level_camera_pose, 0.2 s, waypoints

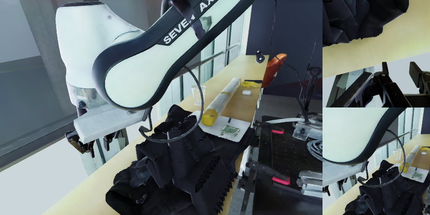R -196 272 350, -23 96 17, -74 -5 -67, 39. Camera 444, -4 41 91, 100 9 0
R451568337477596517426495433039

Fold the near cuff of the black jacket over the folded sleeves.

R449573339475596515414484452031
